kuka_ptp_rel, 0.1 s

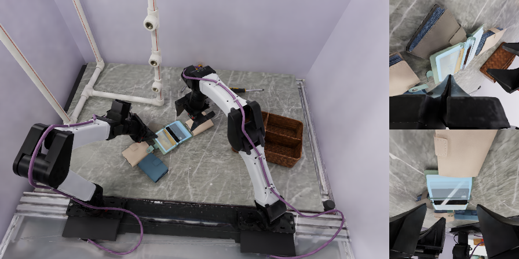R joints 34 138 126 -75 -7 81, 363 10 84, -1 13 -99, -72 -69 -8, 88. L joints -14 85 38 -7 21 -64, 293 138 66, 44 -48 -76, 52 -55 65, 0. Camera -180 -46 910, 52 2 -85, 7 -100 2

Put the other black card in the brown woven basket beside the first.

R: PTP_REL {A1 1.53, A2 0.20, A3 -0.21, A4 0.06, A5 0.95, A6 1.50}
R: GRIP(88.2)
L: PTP_REL {A1 0.07, A2 0.49, A3 -0.24, A4 0.70, A5 0.03, A6 0.06}
